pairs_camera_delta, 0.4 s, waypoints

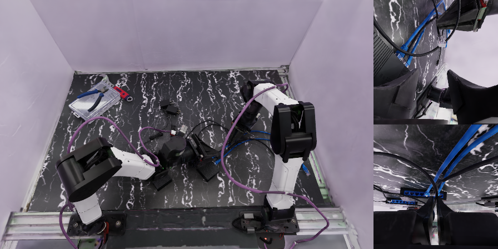R 189 61 891, -24 71 66, 77 56 -31, 5. L 97 116 828, 80 -19 56, 36 -59 -72, 48. Camera 843, 0 -53 -84

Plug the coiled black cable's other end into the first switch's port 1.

R: position x=+1 y=-5 z=-4 rotation rx=+0.6 ry=-1.0 rz=+0.4 grip=-5 | L: position x=+7 y=-21 z=+0 rotation rx=-3.6 ry=-2.9 rz=-10.4
